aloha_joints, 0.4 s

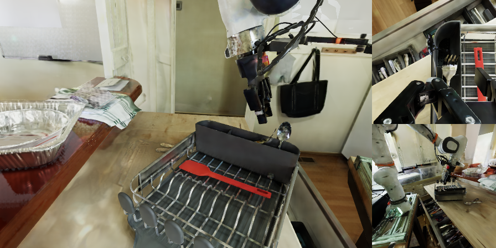R joints 17 1 -14 -127 5 105 10, 417 43 232, -41 6 -91, 16 99 -1, 44. Camera 408 603 456, 35 -83 -44, -91 -40 4
[0.294, 0.019, -0.239, -2.209, 0.079, 1.830, 0.180, 0.52]

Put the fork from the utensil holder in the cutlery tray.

[0.286, 0.033, -0.246, -2.185, 0.085, 1.785, 0.154, 0.52]
